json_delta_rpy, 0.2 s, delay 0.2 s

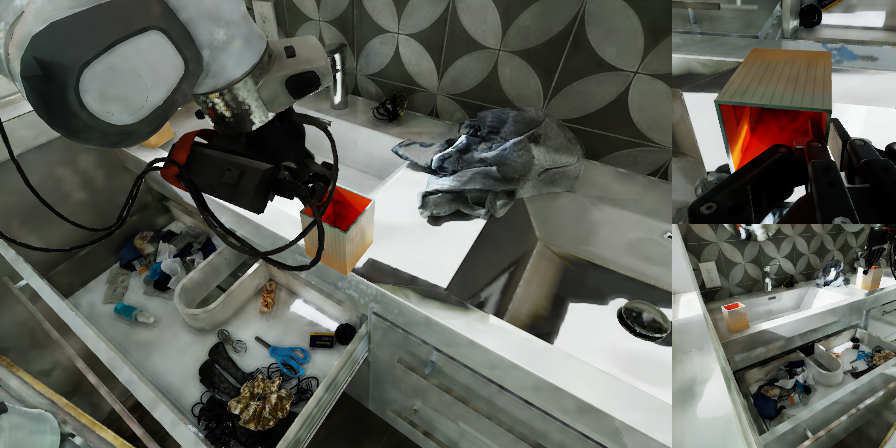R 416 -287 122, 28 -18 -94, 15 98 -15, 7. Camera 111 -489 444, 62 35 -71, 44 -89 -5

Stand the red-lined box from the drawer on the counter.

{"arm": {"position": {"x": 10.0, "y": -9.7, "z": -5.9}, "rotation": {"roll": 0.2, "pitch": 0.2, "yaw": -0.1}, "grip": 0.09}}
